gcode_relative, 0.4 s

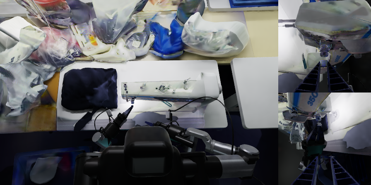R 238 -50 172, 48 75 -46, -6 -49 -87, 30. L 347 48 132, 79 -62 0, 0 0 100, 17. Camera 70 2 1323, 30 0 -95, -3 -100 0

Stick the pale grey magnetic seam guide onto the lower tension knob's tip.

T1 G91 G1 X0.0 Y0.0 Z0.0 A0.0 B0.0 C0.0 S30.0
T2 G91 G1 X9.5 Y-0.9 Z-1.6 A0.0 B0.0 C0.0 S2.4
